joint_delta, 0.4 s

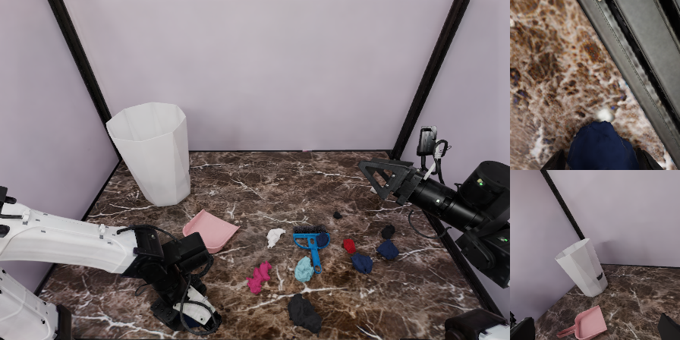R joints 20 42 28 19 -30 30, 260 -232 330, 68 73 9, 67 -57 -47, 95. L joints -61 89 41 -35 10 58, 90 160 14, -12 -20 -97, -86 52 0, 53. Camera -158 -3 676, 76 1 -65, 1 -100 -1

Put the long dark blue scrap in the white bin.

L500502496499497501479
